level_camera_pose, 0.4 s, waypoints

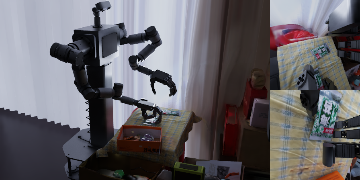R 108 878 1809, 4 100 5, -74 -1 67, 66, tips -58 -54 144, -79 -133 144, -52 -147 140, -6 -90 64. L 201 733 1965, -10 99 2, 99 10 -11, 96, tips -59 61 142, -81 168 130, -59 194 128, -11 105 32. Camera 897, 0 34 94, 100 0 0
R527719702504600505426499567066t500500500i500500500m500500500r500500500 L550683741490599502599510489096t500500500i500500500m500500500r500500500

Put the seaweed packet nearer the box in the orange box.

R527718702504600505426499567061i500499500 L550683741491600502599510489098t500501500i501499500m501498500
